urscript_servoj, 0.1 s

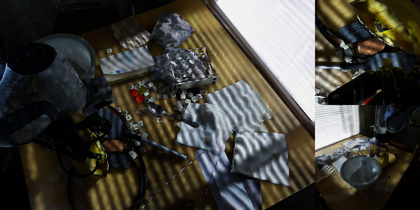R joints -17 13 7 -132 -4 148 -24, 529 -98 139, 4 -2 -100, -31 95 -3, 0. Camera 465 -397 768, 34 31 -89, 64 -77 -3
servoj([-0.2981, 0.2207, 0.1139, -2.3050, -0.0715, 2.5795, -0.4236])
rq_move(254)

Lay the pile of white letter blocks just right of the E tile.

servoj([-0.2761, 0.5144, 0.1362, -1.9243, -0.0952, 2.4568, -0.5115])
rq_move(255)
